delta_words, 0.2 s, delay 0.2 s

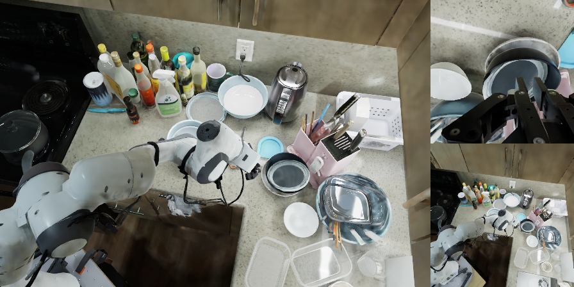R 139 1046 448, 47 88 5, -6 -2 100, 16. Camera 1223, -1 89 46, 100 1 0

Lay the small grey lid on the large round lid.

R right 65 down 8 near 12 tipnear 3 ccw 6 tipright 1 open 1
